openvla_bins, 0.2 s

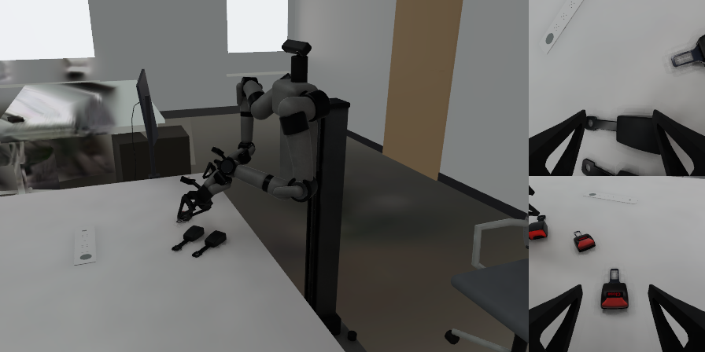R -241 12 2061, -69 59 -43, -66 -26 70, 75. L -291 141 1734, -67 70 24, 39 6 92, 75. Base. Camera 821, 0 -94 -34

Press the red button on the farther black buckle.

done
